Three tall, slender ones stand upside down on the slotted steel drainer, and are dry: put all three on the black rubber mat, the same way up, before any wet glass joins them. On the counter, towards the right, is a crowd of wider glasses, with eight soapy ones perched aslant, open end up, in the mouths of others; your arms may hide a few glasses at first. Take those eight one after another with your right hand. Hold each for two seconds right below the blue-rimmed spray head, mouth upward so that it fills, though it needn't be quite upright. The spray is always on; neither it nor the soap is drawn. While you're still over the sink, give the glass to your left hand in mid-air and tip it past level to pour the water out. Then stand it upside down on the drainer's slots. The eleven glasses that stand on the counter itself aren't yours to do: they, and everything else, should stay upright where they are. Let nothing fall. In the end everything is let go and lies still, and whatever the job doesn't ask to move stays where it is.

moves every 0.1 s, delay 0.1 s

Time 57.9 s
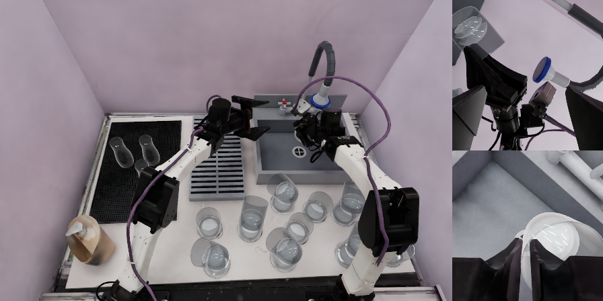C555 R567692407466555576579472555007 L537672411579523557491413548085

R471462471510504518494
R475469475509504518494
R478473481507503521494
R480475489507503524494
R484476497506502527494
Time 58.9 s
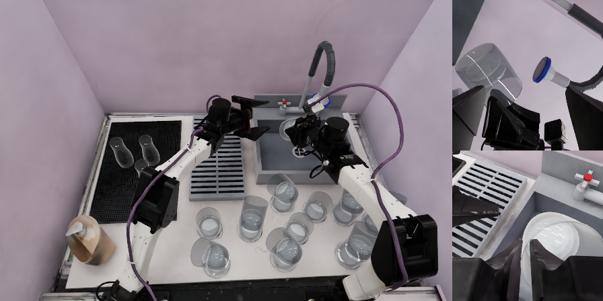C555 R554673399453525584588506548007 L537672411579523557491413548085

R491470496504491531494
R490470494504490531494
R491471490503488530494
R492473488502486529494
R493477485501485527494
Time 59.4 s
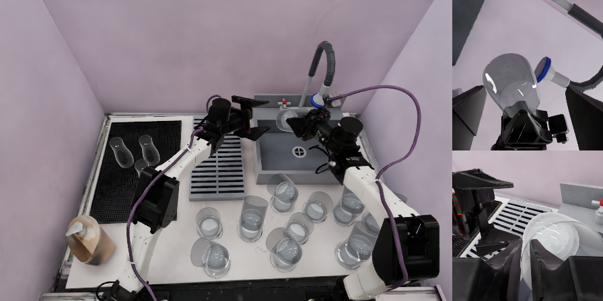C555 R553661399443503582579532553007 L537672411579523557491413548085

R494480483500484526494
R494489484499486521494
R495495486498487516494
R496502490498491510494
R498507493497494507494
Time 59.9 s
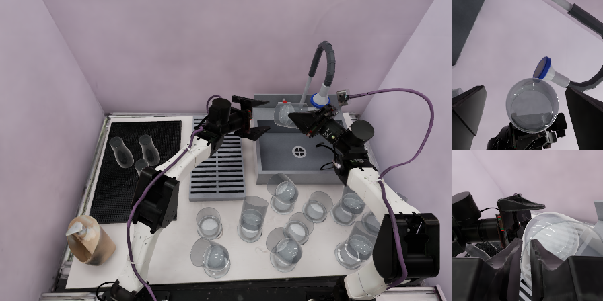C555 R551651395434485574560548564007 L537672411579523557491413548085

R499511496497497504494
R500514498496498503494
R501515500496499502494
R502515500496499502494
R502514501496500502494
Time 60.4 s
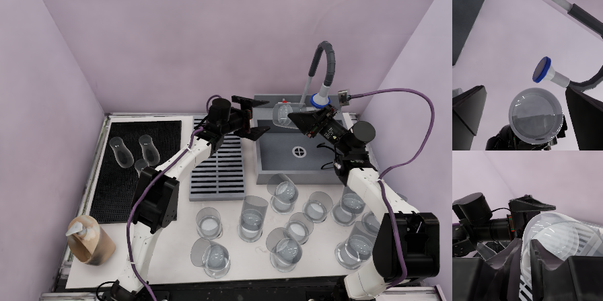C555 R550650393431483571556549566007 L537672411579523557490413548085

R501510501497500501494
R500504501
hold
R500497500
R500498500
